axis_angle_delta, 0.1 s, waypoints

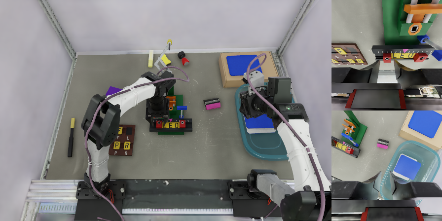R 272 -265 200, 64 31 -71, 43 -90 0, 30. L 274 76 72, 0 0 -100, 0 -100 0, 46. Camera -167 8 959, 49 4 -87, 1 -100 -4

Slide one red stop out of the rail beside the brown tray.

right position: 0.0 0.0 0.0; rotation: -0.60 0.24 0.77 0.5; gripper: 3.0
left position: 0.4 0.6 -0.8; rotation: -0.94 -0.28 -0.21 0.6; gripper: 4.1
